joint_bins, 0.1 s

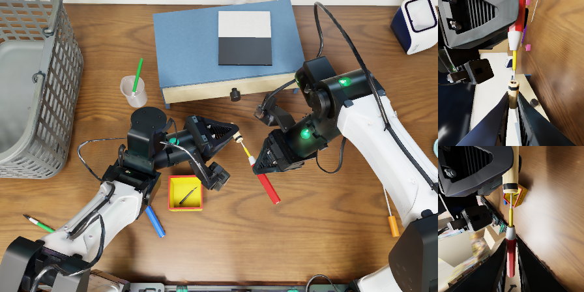R joints 18 99 82 -78 -45 -11, 238 -40 193, -29 64 -71, 36 -61 -70, 14. L joints -20 83 34 27 44 102, 316 17 188, 40 -87 -27, -16 23 -96, 13. Camera 33 39 898, 33 0 -94, 0 -100 0

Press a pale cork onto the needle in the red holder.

128 128 128 128 128 128 0 127 127 127 128 127 127 0
